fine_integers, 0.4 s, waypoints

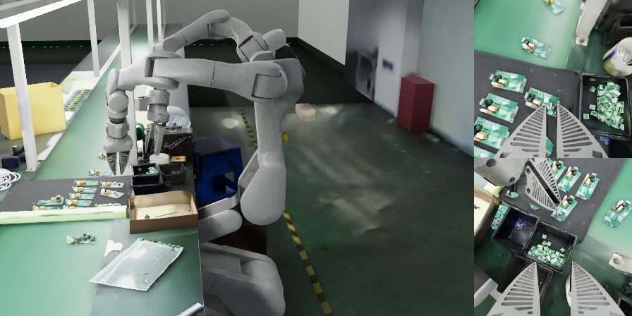R 165 -226 117, 15 24 -96, 57 -81 -12, 60. L 289 -134 70, 11 -33 -94, -95 -31 0, 17. Base. Camera -58 1752 802, -5 -94 -34, -100 6 0
16485,-22576,11718,-28033,-8583,-3188,5956,28899,-13388,6995,23486,-17139,4229,1658,0,0,0

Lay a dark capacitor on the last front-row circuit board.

16264,-22637,11479,-28030,-8545,-3109,6092,26845,-10093,9537,24420,-16033,4421,6102,-3,-3,3
